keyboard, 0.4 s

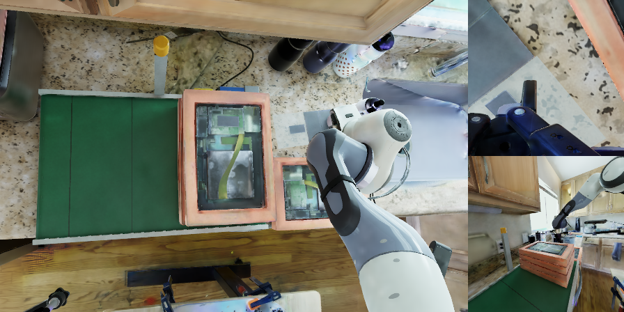R 469 852 144, 2 100 0, -50 1 -87, 73. Camera 934, 24 96 13, 97 -24 0

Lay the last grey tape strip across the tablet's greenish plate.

> a12 w18 e16 x1
